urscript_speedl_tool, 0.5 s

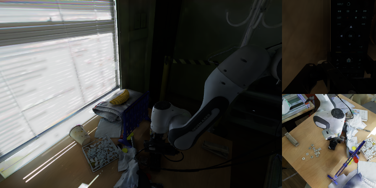R 106 686 462, 0 100 0, -99 0 12, 55. Camera 697, 2 53 84, 100 -4 0

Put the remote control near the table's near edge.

speedl(in_tool([0.039, -0.070, -0.112, 0.00, 0.00, -0.11]), a=5)
rq_move(212)
